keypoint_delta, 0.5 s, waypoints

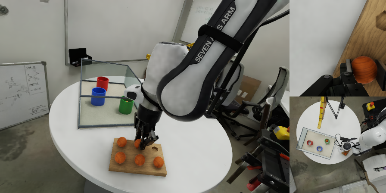R 73 364 366, 0 100 0, 43 0 -90, 33. Camera 397, 11 44 89, 97 -25 0

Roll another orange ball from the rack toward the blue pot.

R564361542515499470486499530
